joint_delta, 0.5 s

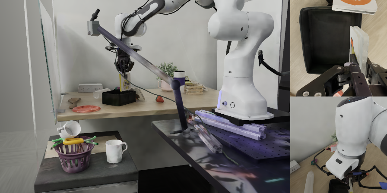R joints -6 43 45 -97 -36 123 -79, 568 342 162, 0 -4 -100, -77 -64 3, 14. Camera -860 633 306, 95 -27 -18, -28 -96 0

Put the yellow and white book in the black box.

R522561470515468554514486
